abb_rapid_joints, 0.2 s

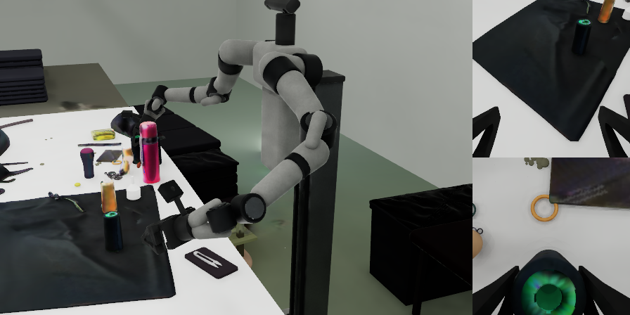R joints -1 47 32 -65 11 46 -38, 396 -676 95, 47 -18 -87, -34 -94 1, 52. L joints -8 66 -9 -74 44 -16 -73, 518 393 219, 45 -78 -43, -87 -50 0, 89. Torso joints 700. Base. Camera 733 1530 824, -32 -88 -34, -94 34 0
T_ROB_R: MoveAbsJ [-1.0,46.8,32.4,-64.6,11.4,46.2,-38.5], vmax, fine, tool0;
T_ROB_R: g_MoveTo 52.3;
T_ROB_L: MoveAbsJ [-8.3,66.2,-8.9,-73.8,44.3,-15.6,-72.8], vmax, fine, tool0;
T_ROB_L: g_MoveTo 89.1;
Set_torso [699.7];
Set_base [0.0,0.0,0.0];

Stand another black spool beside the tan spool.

T_ROB_R: MoveAbsJ [0.5,47.1,33.2,-67.2,11.5,47.8,-39.1], vmax, fine, tool0;
T_ROB_R: g_MoveTo 29.1;
T_ROB_L: g_MoveTo 90.0;
